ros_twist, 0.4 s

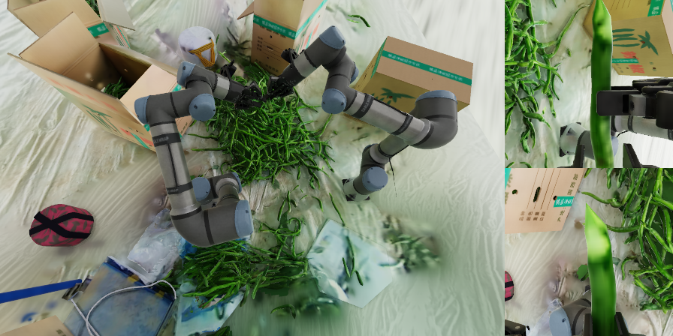R 290 107 526, -6 61 -79, 8 -78 -62, 18. L 249 144 546, 9 -82 -57, 6 -57 82, 32. Camera -295 231 1208, 37 -5 -93, -6 -100 3

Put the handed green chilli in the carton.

right_twist: {linear: {x: 0.000, y: 0.000, z: 0.000}, angular: {x: 0.00, y: 0.00, z: 0.00}}
right_gripper: {position: 0.018}
left_twist: {linear: {x: 0.004, y: -0.045, z: -0.032}, angular: {x: 0.01, y: 0.07, z: 0.07}}
left_gripper: {position: 0.032}
